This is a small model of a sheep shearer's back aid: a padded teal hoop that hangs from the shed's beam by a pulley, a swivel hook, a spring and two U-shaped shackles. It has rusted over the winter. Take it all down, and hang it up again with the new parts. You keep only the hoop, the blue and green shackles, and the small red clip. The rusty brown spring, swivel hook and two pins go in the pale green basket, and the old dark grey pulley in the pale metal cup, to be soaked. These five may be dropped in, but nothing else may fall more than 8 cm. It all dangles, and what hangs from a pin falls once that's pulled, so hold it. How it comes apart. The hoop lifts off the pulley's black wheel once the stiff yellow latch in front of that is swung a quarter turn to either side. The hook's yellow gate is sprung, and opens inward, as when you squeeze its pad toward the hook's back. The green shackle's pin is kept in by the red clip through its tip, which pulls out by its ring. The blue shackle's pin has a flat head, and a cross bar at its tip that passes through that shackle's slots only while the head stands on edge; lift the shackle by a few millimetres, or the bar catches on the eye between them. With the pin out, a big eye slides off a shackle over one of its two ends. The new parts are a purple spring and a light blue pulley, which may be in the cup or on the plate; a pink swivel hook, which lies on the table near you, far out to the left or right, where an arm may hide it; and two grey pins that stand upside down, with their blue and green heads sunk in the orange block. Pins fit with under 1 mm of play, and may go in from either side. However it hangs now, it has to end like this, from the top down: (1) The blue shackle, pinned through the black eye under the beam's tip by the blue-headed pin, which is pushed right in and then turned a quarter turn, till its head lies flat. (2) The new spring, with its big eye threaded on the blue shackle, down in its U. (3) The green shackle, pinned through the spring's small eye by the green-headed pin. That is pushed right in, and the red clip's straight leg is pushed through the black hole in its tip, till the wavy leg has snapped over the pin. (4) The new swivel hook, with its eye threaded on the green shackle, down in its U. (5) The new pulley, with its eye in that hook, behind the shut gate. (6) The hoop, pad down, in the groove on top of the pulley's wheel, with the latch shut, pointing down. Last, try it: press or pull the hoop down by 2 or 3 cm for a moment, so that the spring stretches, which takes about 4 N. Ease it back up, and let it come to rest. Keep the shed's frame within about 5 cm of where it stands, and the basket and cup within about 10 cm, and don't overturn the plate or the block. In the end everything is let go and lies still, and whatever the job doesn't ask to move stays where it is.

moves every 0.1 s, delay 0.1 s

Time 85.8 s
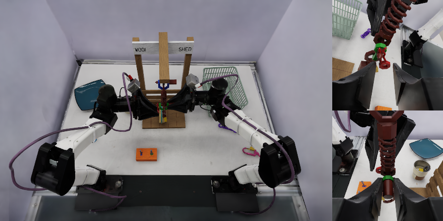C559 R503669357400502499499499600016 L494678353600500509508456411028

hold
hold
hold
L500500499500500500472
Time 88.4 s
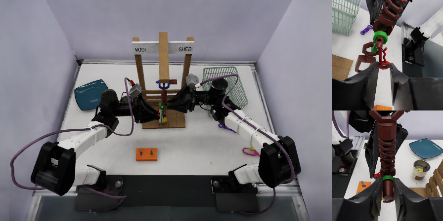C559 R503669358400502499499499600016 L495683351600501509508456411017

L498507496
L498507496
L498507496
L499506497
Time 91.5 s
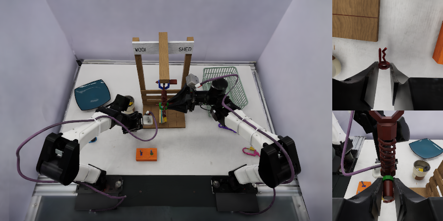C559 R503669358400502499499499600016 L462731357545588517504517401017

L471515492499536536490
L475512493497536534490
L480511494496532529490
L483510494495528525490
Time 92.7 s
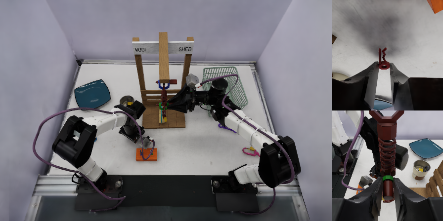C559 R503669358400502499499499600016 L453740355502600502446503416017

L498503495496500502490
L498503495496500502490
L498502494496500502490
L498503494496500502490
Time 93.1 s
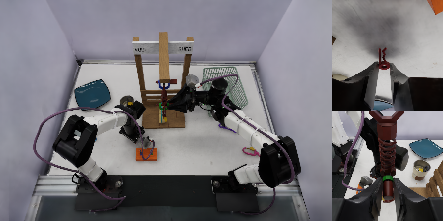C559 R503669358400502499499499600016 L453741355502600503445503416017

L498502494496500502490
L498501495497500502490
L499500497
L500498498
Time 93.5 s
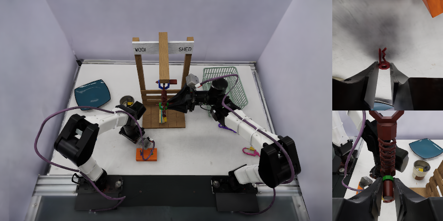C559 R503669358400502499499499600016 L453742354501600500445501416017

L500498500
L501498501
L501498502
L501499502
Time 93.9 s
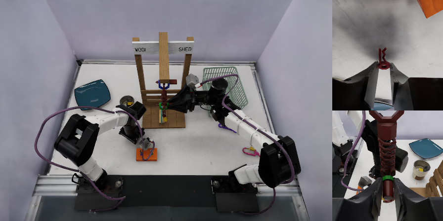C559 R503669358400502499499499600016 L452741354500600500445500417017

hold
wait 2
L500500501500500500514
L500500500500500500513
L499500499500500500512
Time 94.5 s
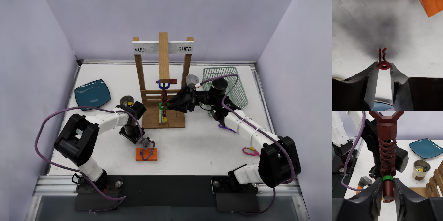C559 R503669358400502499499499600016 L453741354501600500445500417028

L499499498
L499495498499499500500
L500491498499498499500
L502486500500495496500
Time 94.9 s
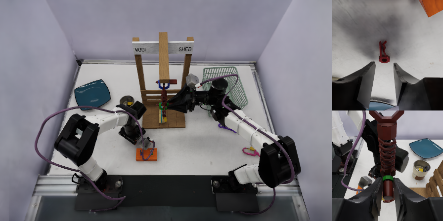C559 R503669358400502499499499600016 L453741354500600499445499416029

L505482501501491493500
L509477503503484486500
L514473506504479480500
L519471509504472473500
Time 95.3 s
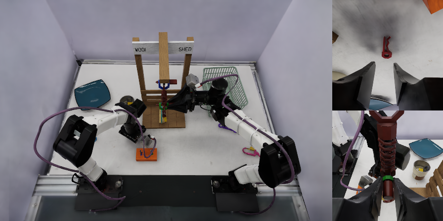C559 R503669358400502499499499600016 L454736355506600502453504412029

L523471512504468468500
L529471513502466462500
L535468516503466457500
L541463517502468453500
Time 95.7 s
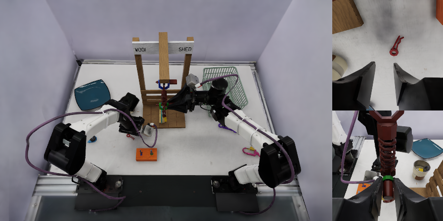C559 R503669358400502499499499600016 L459728358531594511485516402029

L545460516500471450500
L549455513497478448500
L551448513497483445500
L550438510497491444500
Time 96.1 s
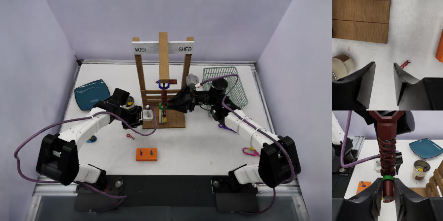C559 R503669358400502499499499600016 L469718362562575523519514403029

L548429506499497443500
L543421500501505446500
L539418494503511448500
L531422488505516455500
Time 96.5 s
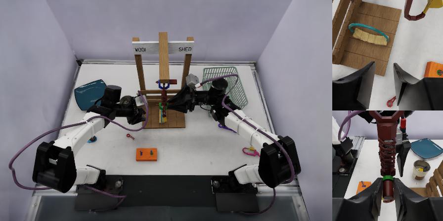C559 R503669358400502499499499600016 L482702364588539526529499404029

L523429483506519461500
L514441481507519471500
L508450479508518478500
L503465481507515485500
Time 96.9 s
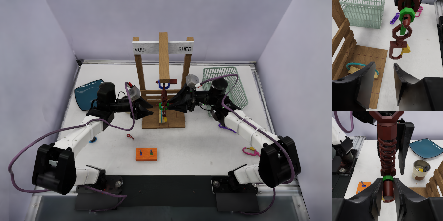C559 R503669358400502499499499600016 L488685361599509514515493401029

L500477483506511490500
L498488488505508494500
L497495492504505496500
L496498494503503497500
